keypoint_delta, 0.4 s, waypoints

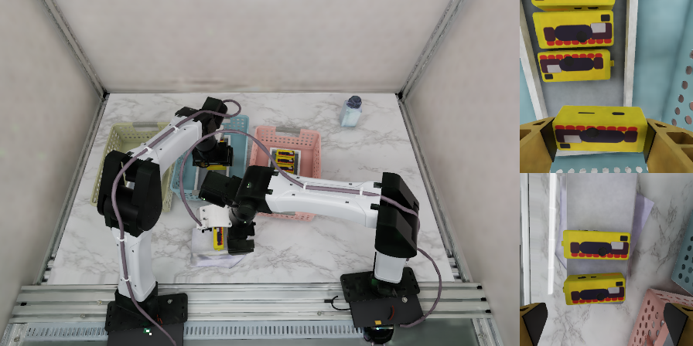R -54 736 272, -21 98 4, -14 -7 99, 93. L -125 789 498, 7 99 15, 100 -7 -3, 60. Camera 856, 1 86 51, 100 -1 0

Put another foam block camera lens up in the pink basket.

R500495496507499494502504493 L495499505478504507500497503
